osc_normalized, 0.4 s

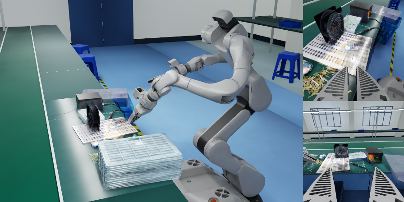R 348 -249 195, 95 2 -32, 1 -100 -3, 119. L 580 40 88, 28 -59 -75, -89 -45 2, 24. Camera 1061 1690 833, -32 -88 -34, -94 34 0

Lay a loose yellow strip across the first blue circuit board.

[0.000, 0.000, 0.000, 0.000, 0.000, 0.000, -0.98, 0.201, -0.181, -0.171, 0.115, 0.033, -0.260, 0.58]
